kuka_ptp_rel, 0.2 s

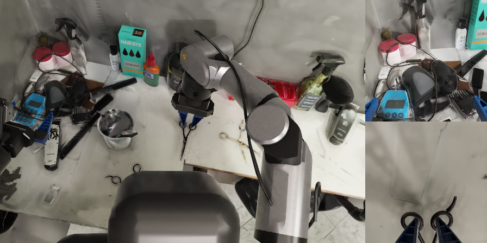R joints -109 -38 104 -50 54 -83 136, 462 -116 33, -12 5 -99, -26 -97 -2, 18. L joints 3 31 31 -135 -120 -59 -77, 440 318 126, 93 -25 -27, -26 -96 -2, 101. Camera -6 -2 863, 50 -10 -86, -3 -99 10

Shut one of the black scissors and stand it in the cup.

R: PTP_REL {A1 -0.67, A2 -5.42, A3 -2.52, A4 -6.42, A5 -1.15, A6 0.90, A7 -5.82}
R: GRIP(0.0)
